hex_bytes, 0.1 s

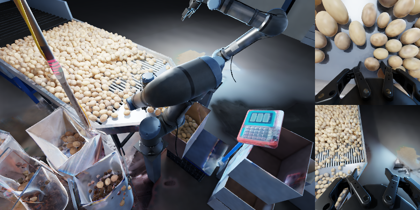R 215 472 1304, -38 87 32, 65 1 76, 87. L -62 883 703, 0 100 0, 94 0 35, 63. Camera 1110, -1 76 65, 100 1 0

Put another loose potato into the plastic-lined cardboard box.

8008008008008008000068017FE806800800800483
